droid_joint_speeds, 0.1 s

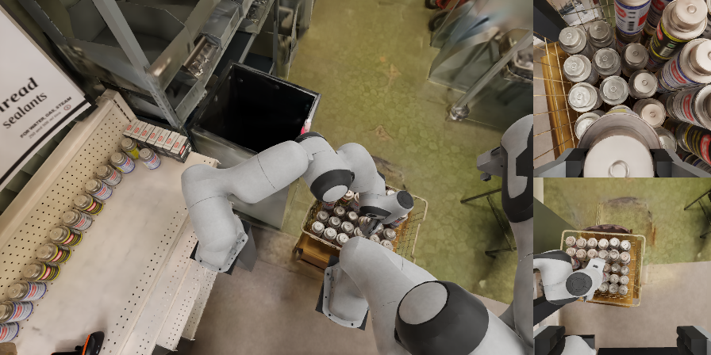R joints -11 -36 -18 -139 -11 104 23, 311 -454 429, 0 0 -100, -1 -100 0, 78. L joints -46 68 -17 -87 28 148 -103, 296 -323 -112, -4 3 -100, 94 -33 -5, 43. Camera -137 25 1029, 37 14 -92, 36 -93 0

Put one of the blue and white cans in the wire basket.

[0.00, 0.00, 0.00, 0.00, 0.00, 0.00, 0.00, 0.00, -0.01, 0.03, 0.01, 0.02, 0.00, 0.01, 0.00, 0.63]
